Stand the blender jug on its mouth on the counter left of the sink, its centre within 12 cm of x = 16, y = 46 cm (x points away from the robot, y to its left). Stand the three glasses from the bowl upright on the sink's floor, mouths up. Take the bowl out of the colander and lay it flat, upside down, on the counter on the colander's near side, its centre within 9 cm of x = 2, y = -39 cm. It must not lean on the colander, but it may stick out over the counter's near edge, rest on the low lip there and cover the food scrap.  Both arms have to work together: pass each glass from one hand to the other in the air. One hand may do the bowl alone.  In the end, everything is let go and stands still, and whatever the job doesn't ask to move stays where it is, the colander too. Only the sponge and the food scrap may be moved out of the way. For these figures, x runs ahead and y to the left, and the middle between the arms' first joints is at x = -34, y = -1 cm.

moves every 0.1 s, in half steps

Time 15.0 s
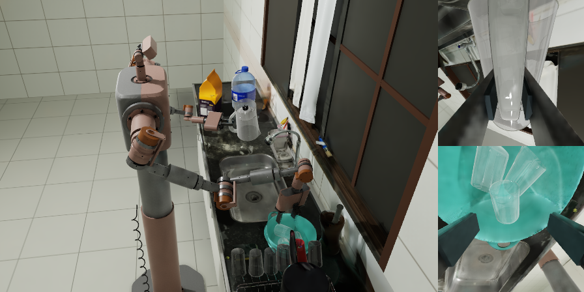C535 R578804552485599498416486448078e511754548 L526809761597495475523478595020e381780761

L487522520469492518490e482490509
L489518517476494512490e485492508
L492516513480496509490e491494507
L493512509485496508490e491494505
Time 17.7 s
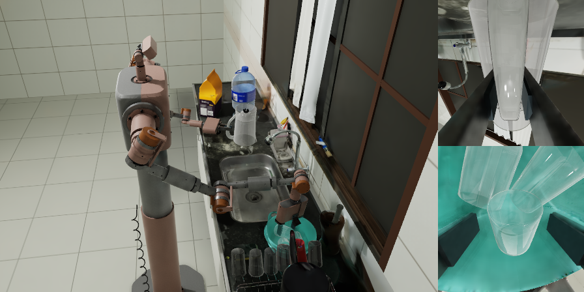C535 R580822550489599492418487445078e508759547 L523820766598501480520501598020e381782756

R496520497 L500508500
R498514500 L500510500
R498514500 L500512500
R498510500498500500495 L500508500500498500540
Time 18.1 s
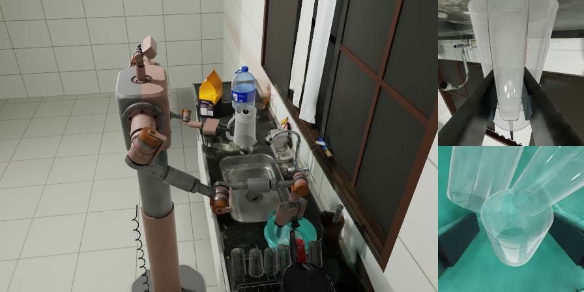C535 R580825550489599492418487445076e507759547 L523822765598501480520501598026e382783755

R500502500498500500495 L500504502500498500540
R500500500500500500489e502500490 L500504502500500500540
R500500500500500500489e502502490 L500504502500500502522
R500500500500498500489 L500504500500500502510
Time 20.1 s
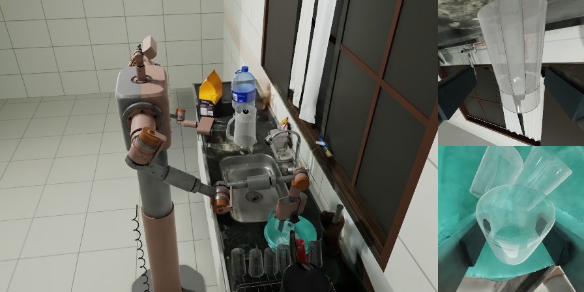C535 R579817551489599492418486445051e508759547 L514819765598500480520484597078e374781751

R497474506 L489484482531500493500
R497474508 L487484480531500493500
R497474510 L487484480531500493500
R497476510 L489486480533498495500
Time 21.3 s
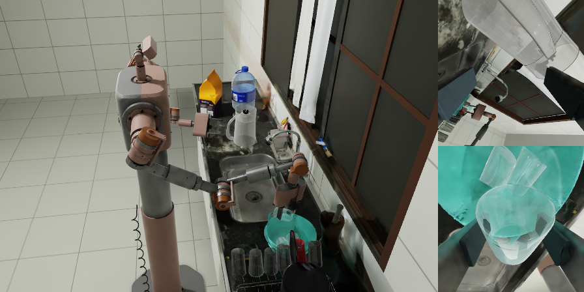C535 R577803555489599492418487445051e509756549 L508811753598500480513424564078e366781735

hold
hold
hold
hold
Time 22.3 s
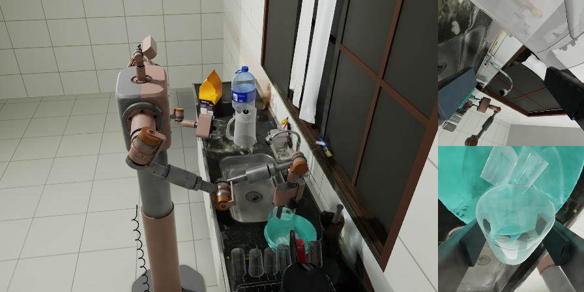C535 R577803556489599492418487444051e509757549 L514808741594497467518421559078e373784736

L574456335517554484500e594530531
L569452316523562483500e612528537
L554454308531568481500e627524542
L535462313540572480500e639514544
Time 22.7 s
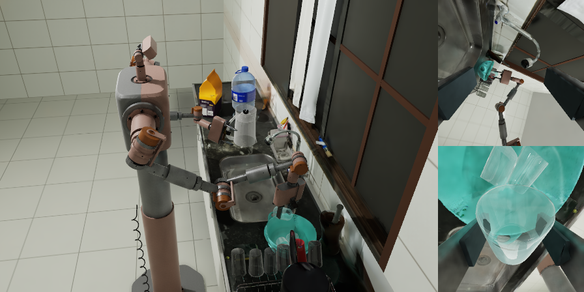C535 R577803556489599492418487444051e509757549 L527798702568497427529409531078e396789744

L518478331547572483500e647502545
L505494359557570482500e649488545
L499512399563564483500e647474545
L503524440565554484500e637464541
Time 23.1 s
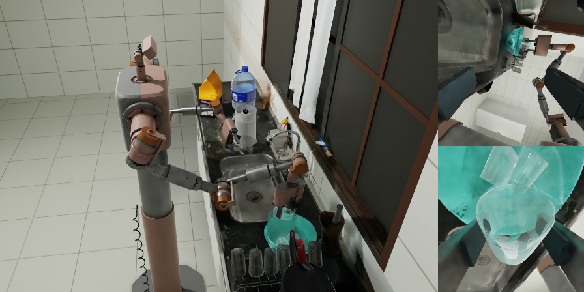C535 R577803556489599492418487444051e509757549 L528799676528528408522405477078e425786753

L512528477565546484500e626456537
L515528506565538486500e612450533
L524522526559528487500e593450528
L527514535548520487500e573456523
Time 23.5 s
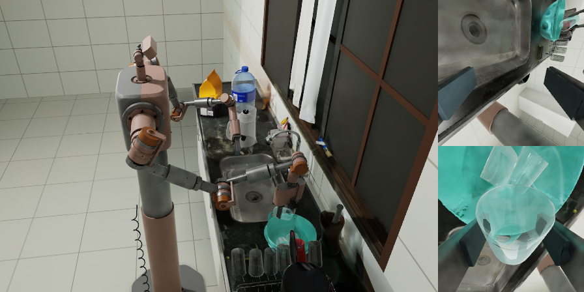C535 R577803556489599492418487444051e509757549 L531805677511564424503424435078e446777759

L523508534538512490500e552466518
L517502523523506493500e529478510
L507500509509502497500e512492504
hold
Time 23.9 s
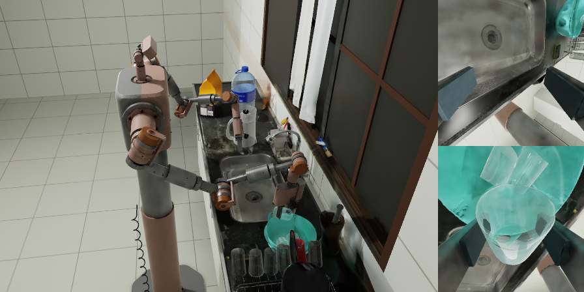C535 R577803556489599492418487444051e509757549 L534806681511574434497434425078e453773761

hold
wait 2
R490492527510504502500
R479484556518506503500
R486488538512502502500
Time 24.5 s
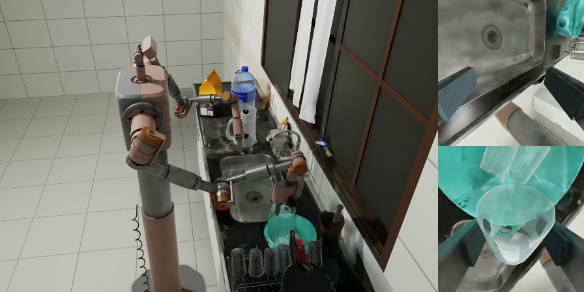C535 R575801561488599499416489446051e508757551 L534806681511574434497434425078e453773761

R485492542514504502500
R479490559520506503500
R486494538512504502500
R483500542514504502500
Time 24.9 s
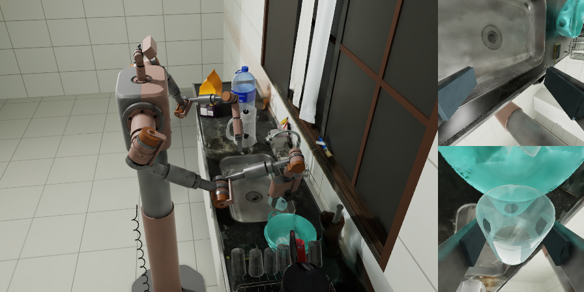C535 R572799570487599509414494449051e507757554 L534806681511574434497434425078e453773761

R477504559520506503500e487514508
R483504544514504502500e490512498
R483506544514504502500
R479510559519506505500
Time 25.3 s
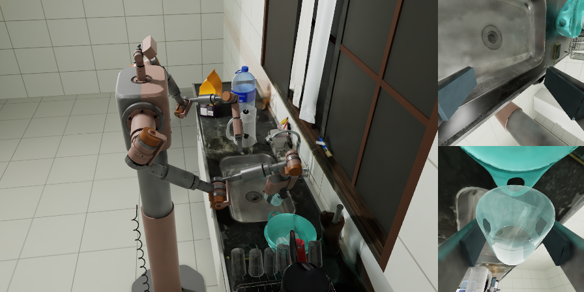C535 R568800580485597522412497452051e504760556 L534806681511574434497434425078e453773761

R483508548516504502500
R481508548516504502500
R476510561522506503500e476520509
R482508550516506502500e482518497
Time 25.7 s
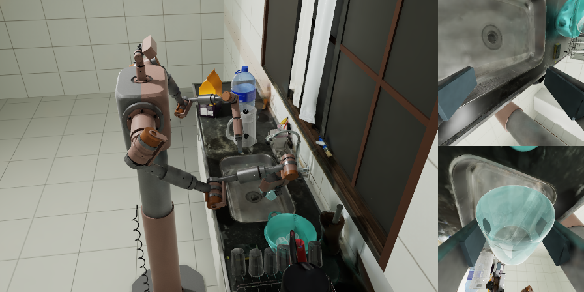C535 R563802592484592535410501456051e500763559 L534806681511574434497434425078e453773761

R483510546514504502500
R477512559520506503500
R481508546516506502500
R481508548516504502500
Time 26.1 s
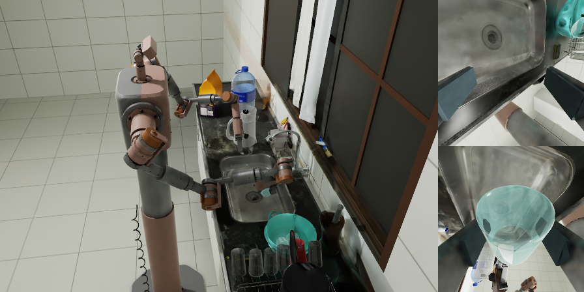C535 R559804601484588545409504460051e495767561 L534806681511574434497434425078e453773761

R478510561522506503500e471522502
R483508548516506502500e479522489
R479510545514504502500
R477512559520506503500
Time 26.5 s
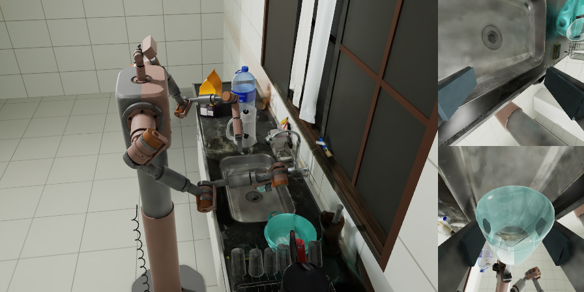C535 R556805613485581557407508465051e490771562 L534806681511574434497434425078e453773761

R483510542516506502500
R481508548516504504500e477518494
R476510561519506505500e471524491
R481510544516504502500
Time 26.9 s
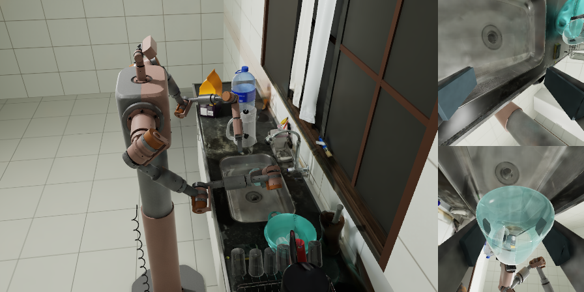C535 R552806624486572568405510470051e484774564 L534806681511574434497434425078e453773761

R481510546516506502500
R478510561520508503500
R481506548516504502500e475518490
R478506549516504502500e476520482
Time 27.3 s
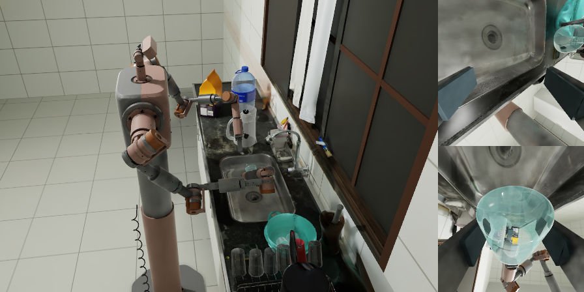C535 R548808635488563577404512475051e477777565 L534806681511574434497434425078e453773761

R475514557520506503500
R481510544516506502500
R481508548516506502500
R478508561520506503500e473516494
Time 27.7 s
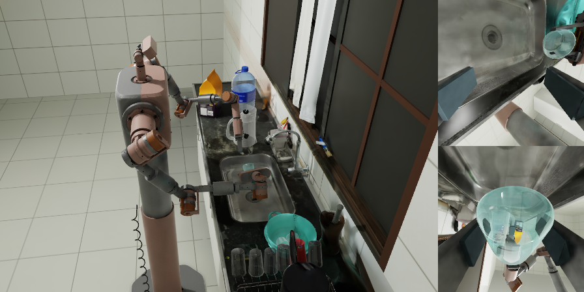C535 R545811643491555583403512481051e471779566 L534806681511574434497434425078e453773761

R481506548516504504500e483516479
R477514543514504504500
R477518555518506503500
R484512538512504502500
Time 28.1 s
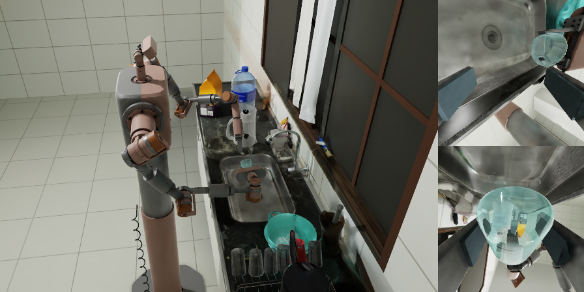C535 R540813655493542590402513487051e467782566 L534806681511574434497434425078e453773761

R484514540510504503500e490510486
R483520546512504504500e490510484
R485514532508502501500
R488516526506502501500
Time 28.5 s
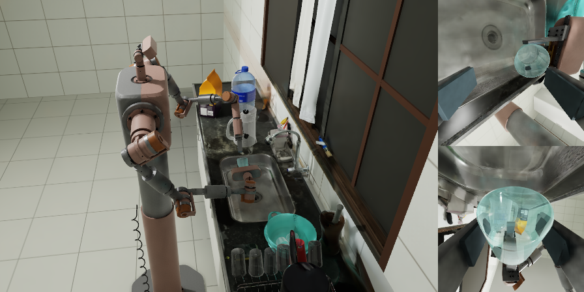C535 R537816663495536593401512489051e464783565 L534806681511574434497434425078e453773761

R490514529508502501500
R492514527506502503500e504504486
R493510519504502503500e507508479
R494514513
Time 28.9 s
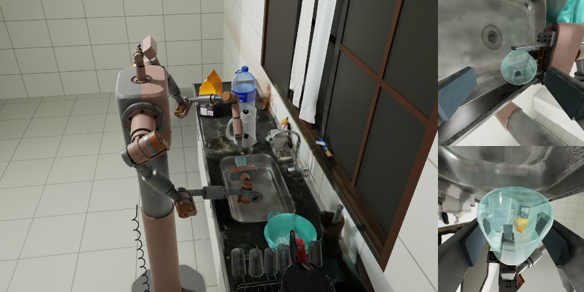C535 R535818668495532595401511491051e464783565 L534806681511574434497434425078e453773761

R496512514502502500500
R496506514
R496506512504500501500e506504487
R496506512e511504481
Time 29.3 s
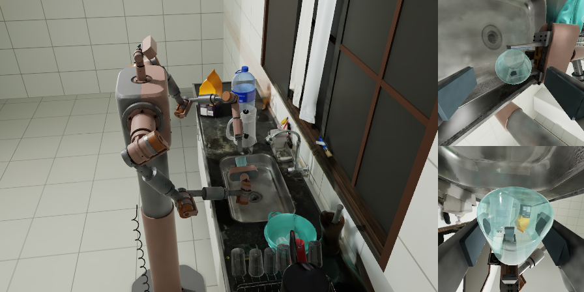C535 R535819671496530595401511492051e465783564 L534806681511574434497434425078e453773761

R493512509
R497508506502500500500
hold
hold
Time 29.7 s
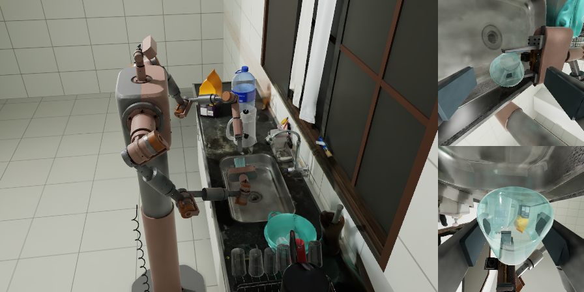C535 R534821672495529595401511492051e465783563 L534806681511574434497434425078e453773761

hold
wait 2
L497510493498502500500
L496520487496502499500
L494524485494500501500
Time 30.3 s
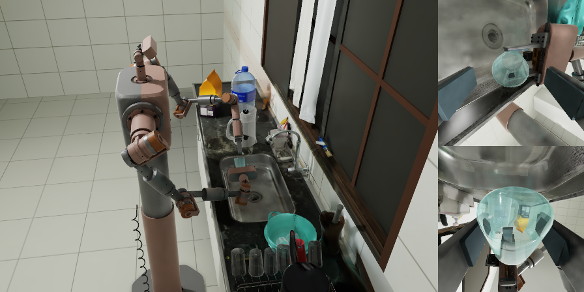C535 R534821672495529595401511492051e465783563 L533809681511574433497433426078e452774761

L494518489
L496516489496500501500
L498518488
L498518488
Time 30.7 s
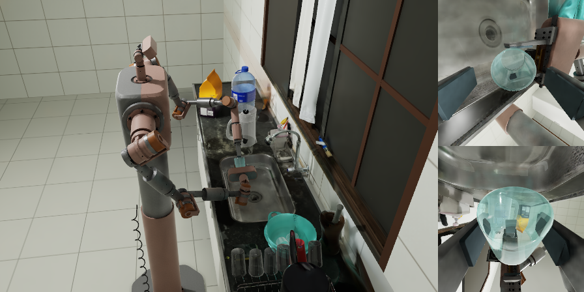C535 R534821672495529595401511492051e466783563 L532812679510572431498431427078e450775759

L498516488498502500500
L497512491
L499512492
L502510490
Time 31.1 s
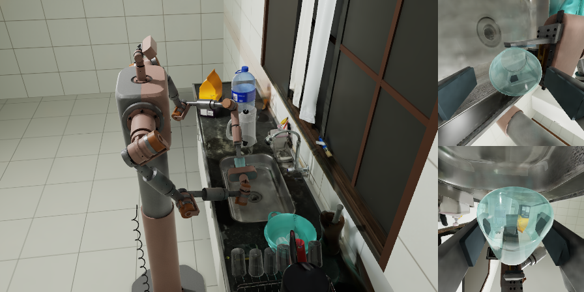C535 R534821672495529595401511492051e466783563 L532815677510571431497431428078e450776758

L502508490
L502508490
L499508492
L499508492
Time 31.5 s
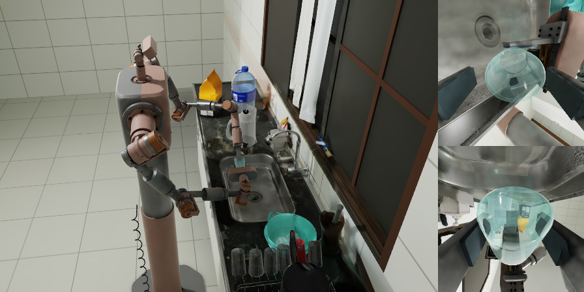C535 R534821672495529595401511492051e466783563 L532817675510571431497431428078e450777757

L501506494
L501506494
L501504494
L501504496
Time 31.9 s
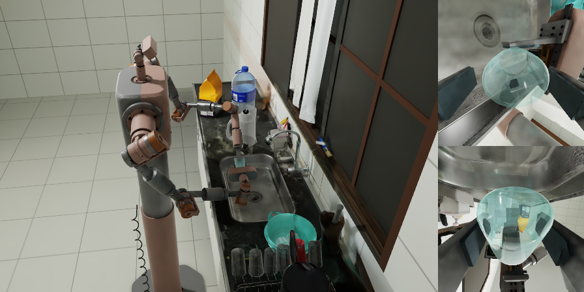C535 R534821672496529595401511492051e466783563 L533818674510571431497431428078e450777756

L501504496498500500495
L501504496498500500495
L501504496500500500491
L501504496500500500491
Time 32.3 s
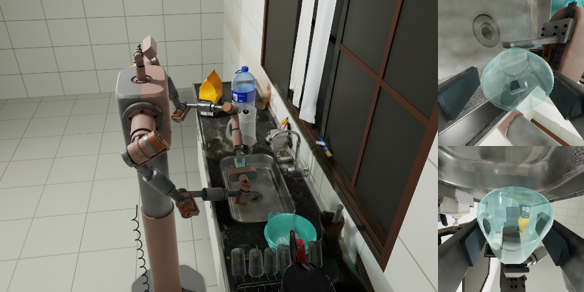C535 R534821672496529595401511492051e466783563 L533819673510571430497430428070e450777755

L501502496500500500495
L501502496
L501502496
L501504496
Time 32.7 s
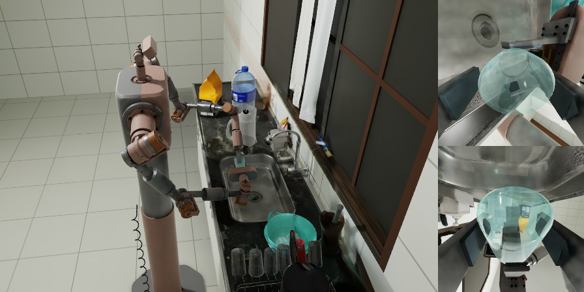C535 R534821672496529595401511492051e466783563 L533819673510571430497430428066e450777755

L501504496
L501504496
L501504496
L500502498500500500495
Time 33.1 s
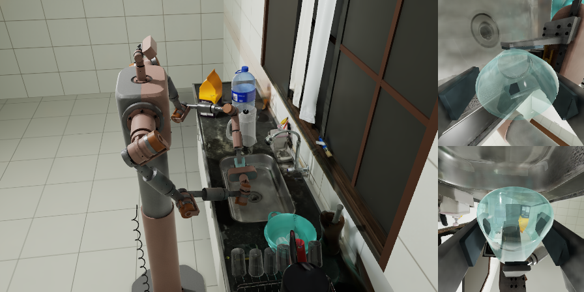C535 R534821672496529595401511492051e466783563 L533820672510571430497430429065e450778754

L500500500500500500495
L500500500500500500491
L500500500500500500491
L500500500500500500491
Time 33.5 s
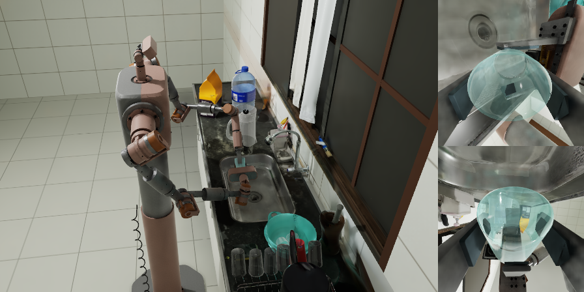C535 R534821672496530595401511493051e466783563 L533819671510570430497430429057e450778754

L500500500500500500491
L500500500500500500495
L500500500500500500495
L500500500500500500495
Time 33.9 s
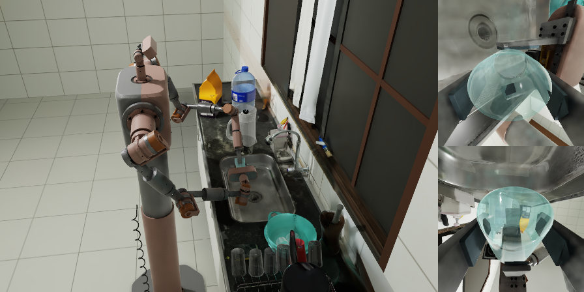C535 R534821672496530595401511493051e466783563 L533819671510570430497430429056e450778754

L500500500500500500506
hold
hold
R500500500500500500527
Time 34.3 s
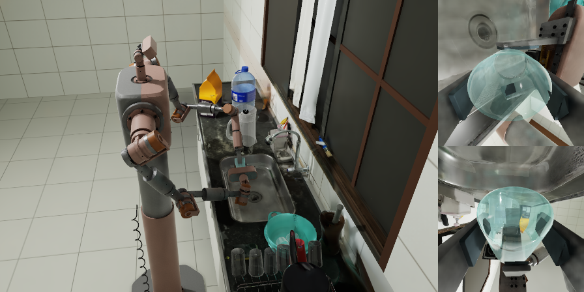C535 R534821672496529596401511493059e466783563 L533819671510570430497430429056e450778754

R500500500500500500527
R498500500498500500510
hold
hold
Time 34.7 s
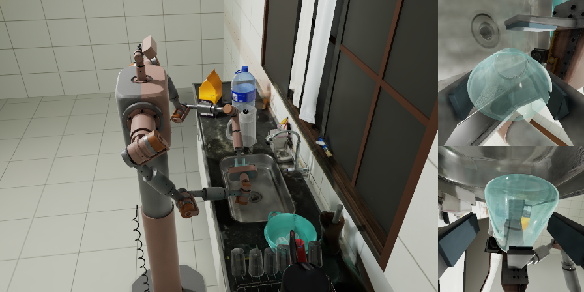C535 R535820672497529596401512493078e465783563 L533821672510571430497430428056e450778753

hold
R502492472
R503482444
R503488454
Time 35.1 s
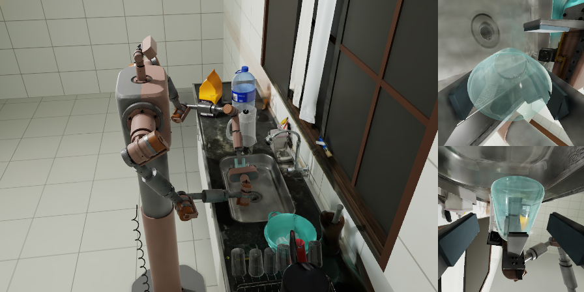C535 R535818666496530595401512493078e465785559 L533821672510571430497430428056e450778753

R513488455494502499500
R519480444490504500500e511512443
R518482450492502499500e512510445
R520486450488502498500
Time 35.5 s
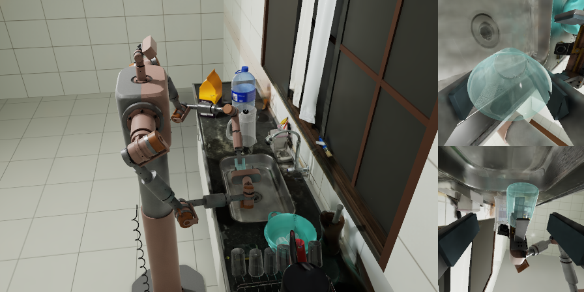C535 R539815655499535594401510495078e466787550 L533821672510571430497430428056e450778753

R529478444484504500500
R526478449486502500500
R528478448486502500500
R531476442486504500500
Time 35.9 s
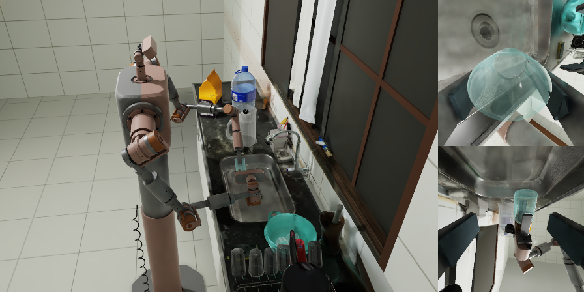C535 R543810645499544590400507495078e470786544 L533821672510571430497430428056e450778753

R528478448486504498500
R528478448486504500500e530490462
R531476442484504500500e536488461
R530478448486502500500
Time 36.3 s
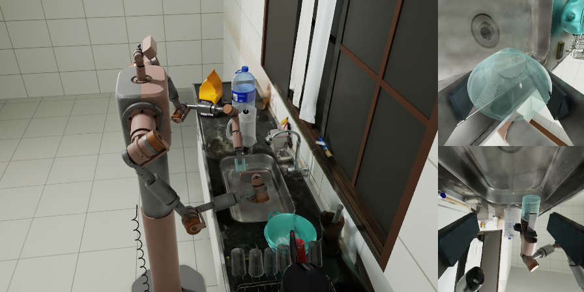C535 R550805634502552585400506498078e476784537 L533821672510571430497430428056e450778753

R528476448486502500500
R531476442484504500500
R528478448486504500500
R528480448486504500500
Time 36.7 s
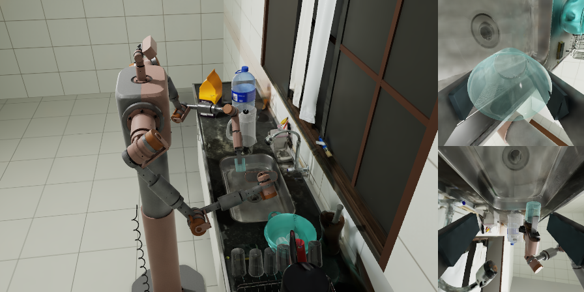C535 R555801623503561579400505499078e483781531 L533821672510571430497430428056e450778753

R531480442484504500500
R528482448486504500500
R529484446484506500500
R532486438480506499500
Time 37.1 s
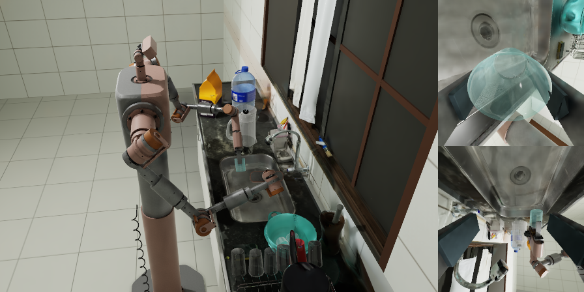C535 R561797611505570571400505502078e489777527 L533821672510571430497430428056e450778753

R526488447484504500500
R527492445482506499500
R530494438478508499500
R527494445482506497500e518484491
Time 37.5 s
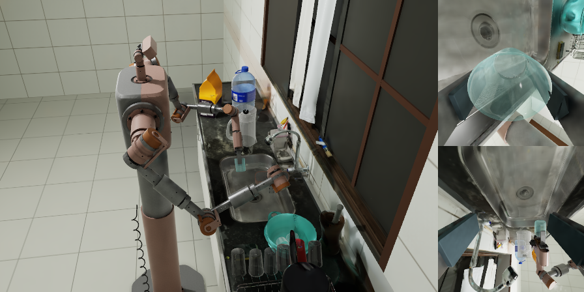C535 R567796599508579561400506506078e494773522 L533821672510571430497430428056e450778753

R525498445482506497500e516486490
R527502439478510497500
R525504445480508497500
R525504443478508497500
